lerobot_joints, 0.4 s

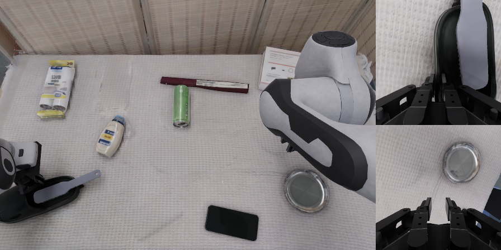R joints -2 4 1 -128 -4 118 29, 470 -265 182, -24 -5 -97, -92 -30 24, 24. L joints 24 16 6 -139 -1 149 64, 397 483 38, -11 -4 -99, -97 -20 11, 9. Camera 226 -1 861, 40 1 -92, 0 -100 -1
{"right_j1.pos": -1.8, "right_j2.pos": 3.9, "right_j3.pos": 1.5, "right_j4.pos": -127.9, "right_j5.pos": -3.7, "right_j6.pos": 118.3, "right_j7.pos": 28.9, "right_grip.pos": 28, "left_j1.pos": 23.8, "left_j2.pos": 16.2, "left_j3.pos": 5.8, "left_j4.pos": -139.3, "left_j5.pos": -1.3, "left_j6.pos": 149.0, "left_j7.pos": 63.9, "left_grip.pos": 11}

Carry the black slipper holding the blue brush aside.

{"right_j1.pos": -1.8, "right_j2.pos": 3.9, "right_j3.pos": 1.5, "right_j4.pos": -127.9, "right_j5.pos": -3.7, "right_j6.pos": 118.3, "right_j7.pos": 28.9, "right_grip.pos": 29, "left_j1.pos": 23.9, "left_j2.pos": 16.2, "left_j3.pos": 5.8, "left_j4.pos": -139.3, "left_j5.pos": -1.0, "left_j6.pos": 149.0, "left_j7.pos": 63.9, "left_grip.pos": 3}
